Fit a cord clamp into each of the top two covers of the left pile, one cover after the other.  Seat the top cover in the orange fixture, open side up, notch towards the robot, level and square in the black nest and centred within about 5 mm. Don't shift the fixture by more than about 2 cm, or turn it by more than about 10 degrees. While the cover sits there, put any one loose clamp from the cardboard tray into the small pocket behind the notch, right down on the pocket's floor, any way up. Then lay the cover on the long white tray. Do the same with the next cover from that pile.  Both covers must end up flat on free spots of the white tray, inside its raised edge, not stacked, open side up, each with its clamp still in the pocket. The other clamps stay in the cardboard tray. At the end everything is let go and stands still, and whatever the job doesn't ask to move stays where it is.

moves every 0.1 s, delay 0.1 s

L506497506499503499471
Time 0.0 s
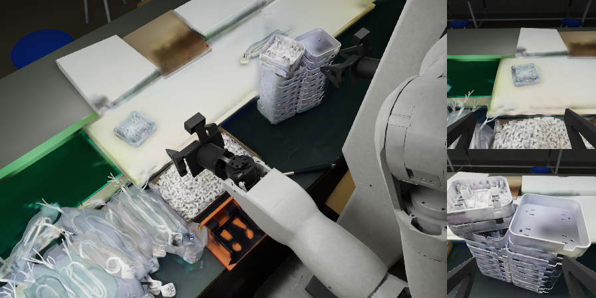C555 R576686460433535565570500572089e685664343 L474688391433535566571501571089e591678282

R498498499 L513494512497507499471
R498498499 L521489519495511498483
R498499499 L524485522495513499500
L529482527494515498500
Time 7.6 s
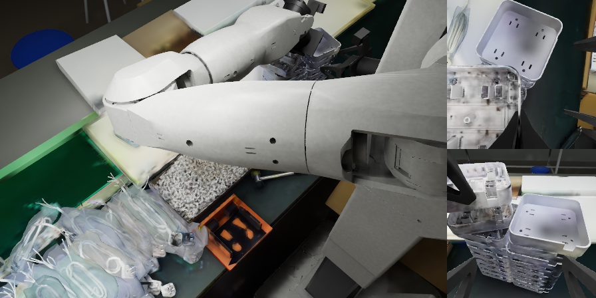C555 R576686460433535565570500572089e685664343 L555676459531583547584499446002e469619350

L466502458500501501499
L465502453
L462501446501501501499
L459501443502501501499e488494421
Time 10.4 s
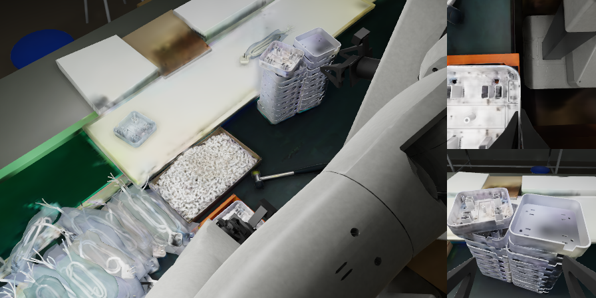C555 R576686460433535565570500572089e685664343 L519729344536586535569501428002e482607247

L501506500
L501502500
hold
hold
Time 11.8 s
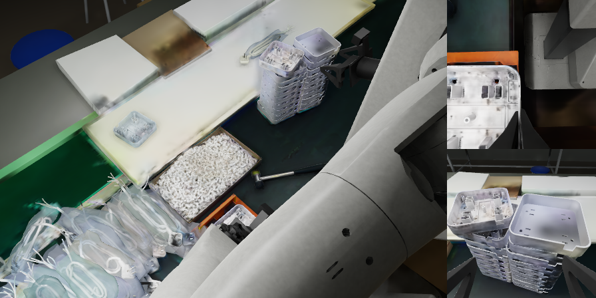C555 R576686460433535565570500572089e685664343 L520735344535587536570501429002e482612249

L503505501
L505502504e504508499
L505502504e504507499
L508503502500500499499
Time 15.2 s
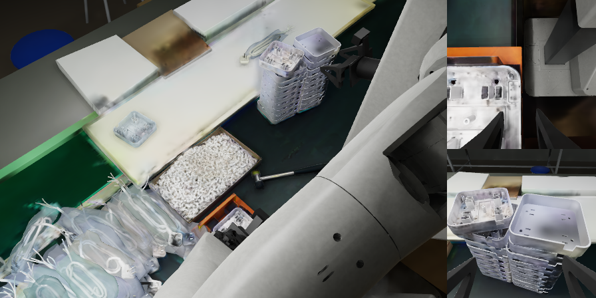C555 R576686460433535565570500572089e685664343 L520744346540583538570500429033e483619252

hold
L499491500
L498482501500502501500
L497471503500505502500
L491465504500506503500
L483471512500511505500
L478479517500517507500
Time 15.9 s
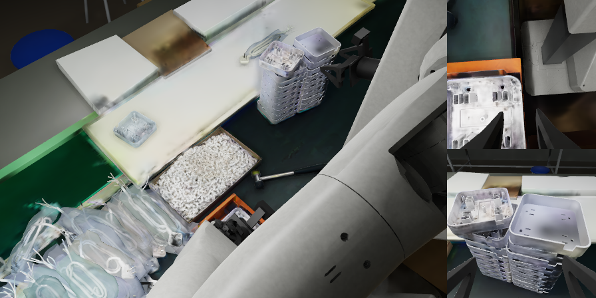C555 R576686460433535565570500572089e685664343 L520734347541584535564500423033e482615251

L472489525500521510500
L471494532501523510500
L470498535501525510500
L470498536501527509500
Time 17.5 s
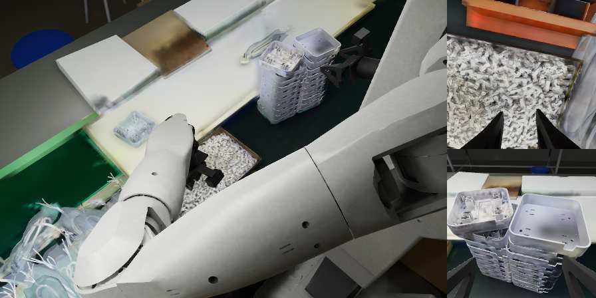C555 R576686460433535565570500572089e685664343 L479732384510599494444500417033e471632289

L503514498e506510500
L503512496e506509498
L505512495
L504511496
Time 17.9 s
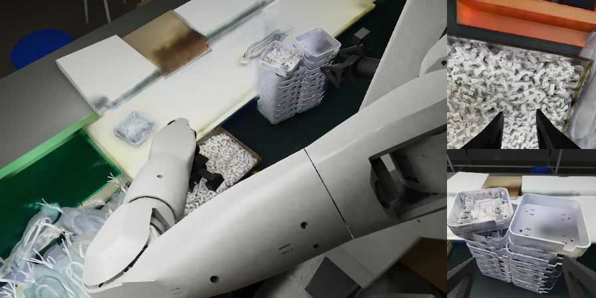C555 R576686460433535565570500572089e685664343 L479737384509599494443500418033e472634290

L503510498
L503510498
L503507497
L503504497
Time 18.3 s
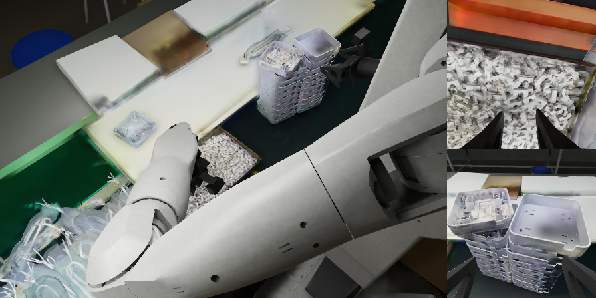C555 R576686460433535565570500572089e685664343 L480740384509599494443500418033e473636291

hold
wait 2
L502503499
L503506498500501499500
L503506498
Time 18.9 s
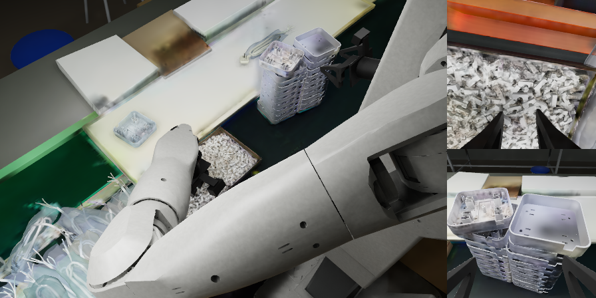C555 R576686460433535565570500572089e685664343 L480741383509599494442500418033e473636290

L503506497
L503506497
L503505498
L502506498500501500500
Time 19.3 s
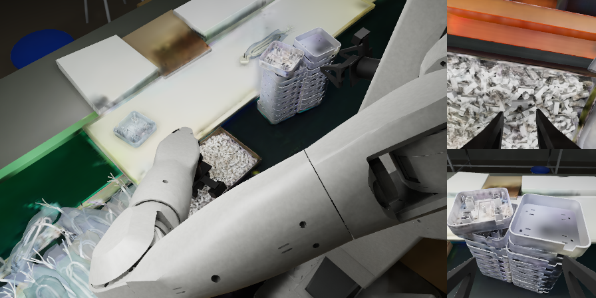C555 R576686460433535565570500572089e685664343 L481743382509599494442501418033e473637290

L502506499
L501505499
L501505499
L501505500
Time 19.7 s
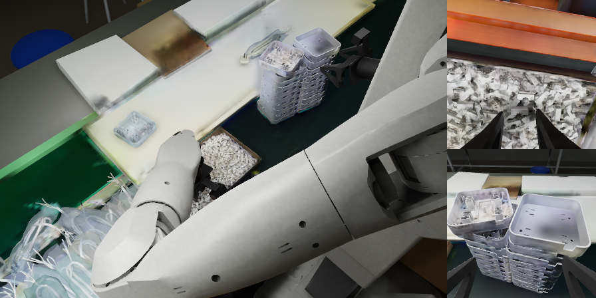C555 R576686460433535565570500572089e685664343 L481745382509599494442501419033e474637291

L501506500
L500500500
hold
hold
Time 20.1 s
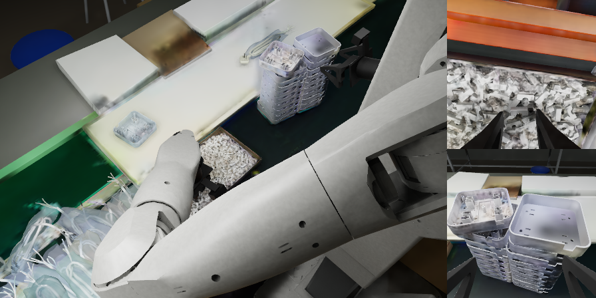C555 R576686460433535565570500572089e685664343 L481745382510599494441501419033e474638291

hold
L500500499500500500479
L500500499500500500479
L499500499499500500489
hold
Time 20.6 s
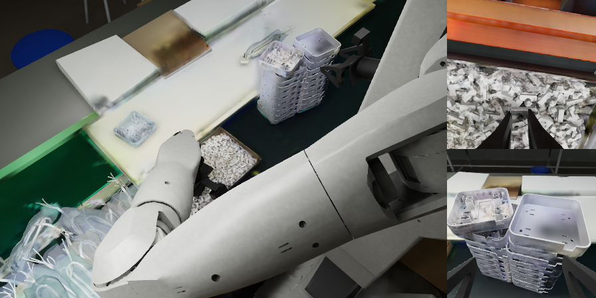C555 R576686460433535565570500572089e685664343 L482745383510599494441501419016e474638291

L499500498
hold
L499501499500500500506
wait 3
L499491500
L500483500
L501471500
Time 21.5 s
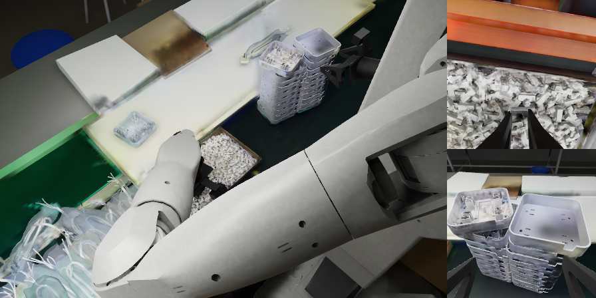C555 R576686460433535565570500572089e685664343 L482744382510599493441500419016e474637290

L501463502
L511465494500501499500
L522471485498502499500
L537483475497504498500
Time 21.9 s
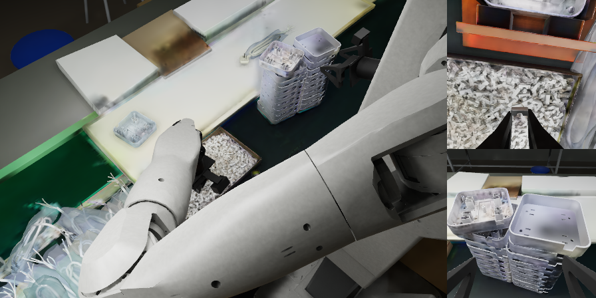C555 R576686460433535565570500572089e685664343 L484732380510599492440499420016e472633286

L547495468496505496500
L551500464494505496500
L552500462494505496500e511507481
L548498468496505496500e511507483
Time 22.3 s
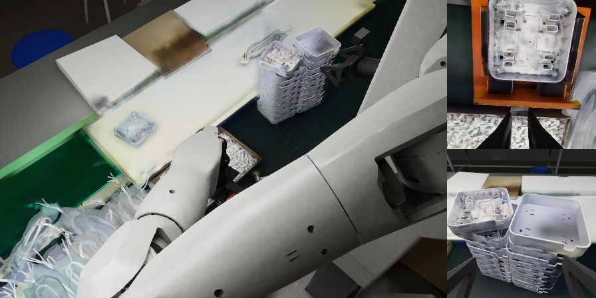C555 R576686460433535565570500572089e685664343 L501730368513598484435496424016e473631280

L546500469496504496500
L537503473496504497500
L529504480497503498500
L517509489
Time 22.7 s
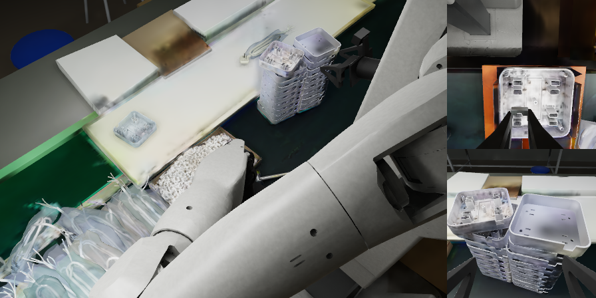C555 R576686460433535565570500572089e685664343 L518731356517596477430495428016e477633276

L509514496
L505513499
L504511501
L504508502
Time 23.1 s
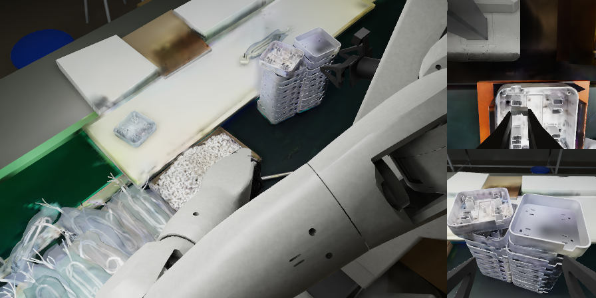C555 R576686460433535565570500572089e685664343 L520735353516596476430494429016e478635275

L503508502
L503508501
L503509501
L503505501
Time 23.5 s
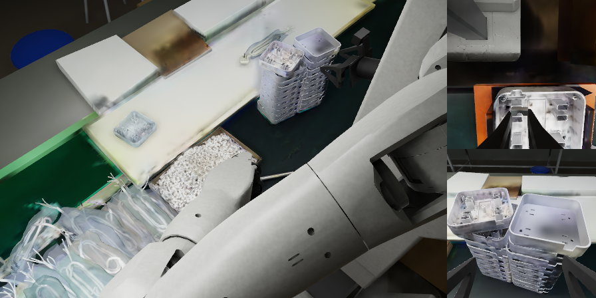C555 R576686460433535565570500572089e685664343 L521739353516596476430494429016e479637276

L503501502
L503499503
L503499503
L503499503
L502499502
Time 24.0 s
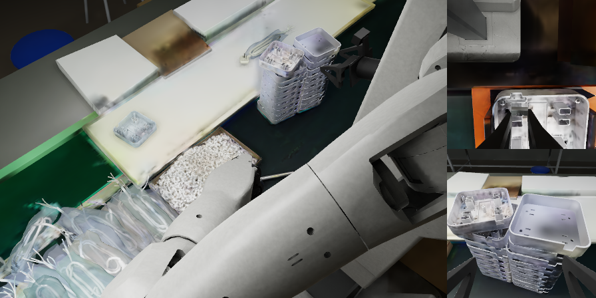C555 R576686460433535565570500572089e685664343 L521740353516596476430494429016e479637276

hold
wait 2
L501503500
L501506500
L502506500
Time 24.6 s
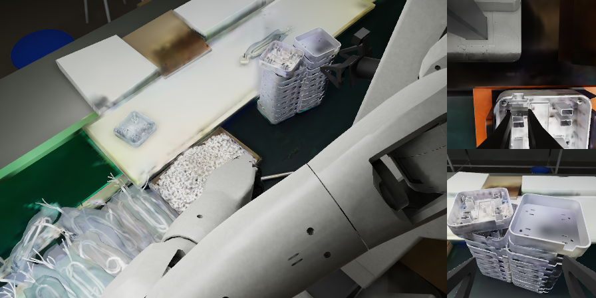C555 R576686460433535565570500572089e685664343 L522740353516596476430494429016e479638276

L501507500
L501508499
L501507499
L502506498
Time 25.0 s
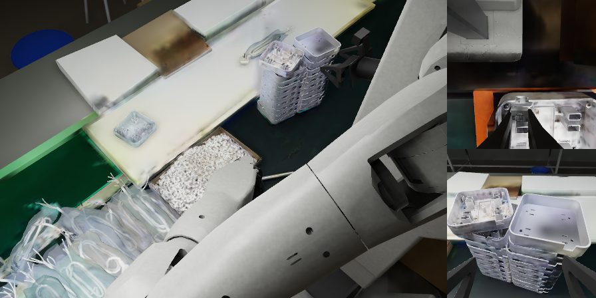C555 R576686460433535565570500572089e685664343 L522743353516596476430495429016e480639277

L501506499
L500504499
L500502499
hold
